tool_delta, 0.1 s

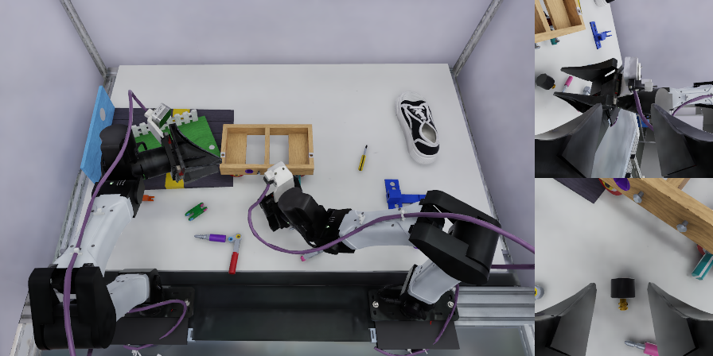R 1 890 416, -51 50 70, 81 0 59, 55. L -132 716 435, 90 14 41, 24 -95 -19, 52. Camera 955, -2 88 48, 100 2 0

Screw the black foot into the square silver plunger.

R493500504500500500501 L500500500
